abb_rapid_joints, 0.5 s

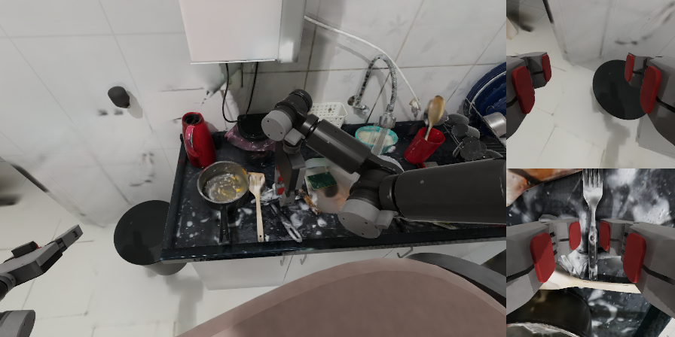R joints -54 103 -117 64 6 -102 -49, 454 -316 16, 0 0 -100, -98 21 0, 32. L joints -89 -92 109 -91 23 46 -31, 614 425 18, 74 3 -68, 3 -100 0, 106. Torso joints 101. Base. Head -24 52. Camera 71 -30 766, 57 -25 -78, -41 -91 0
T_ROB_R: MoveAbsJ [-53.6,103.4,-116.8,64.2,5.7,-102.0,-48.8], vmax, fine, tool0;
T_ROB_R: g_MoveTo 31.8;
T_ROB_L: MoveAbsJ [-88.8,-91.6,108.5,-90.7,22.5,46.3,-30.5], vmax, fine, tool0;
T_ROB_L: g_MoveTo 106.0;
Set_torso [100.8];
Set_base [0.0,0.0,0.0];
Set_head [-24.1,51.7];

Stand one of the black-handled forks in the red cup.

T_ROB_R: MoveAbsJ [-53.7,103.3,-116.8,63.7,5.7,-101.7,-48.8], vmax, fine, tool0;
T_ROB_R: g_MoveTo 33.7;
